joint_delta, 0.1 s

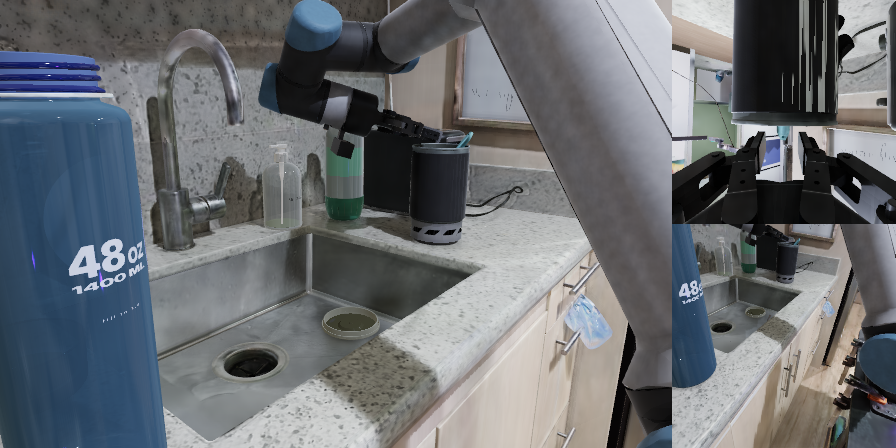R joints -208 -52 62 -56 -157 -43, 529 -389 355, -68 -68 -28, 71 -71 0, 30. Camera 142 382 410, 59 -77 -26, -79 -61 0

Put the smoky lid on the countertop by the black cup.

R501501495505501502501
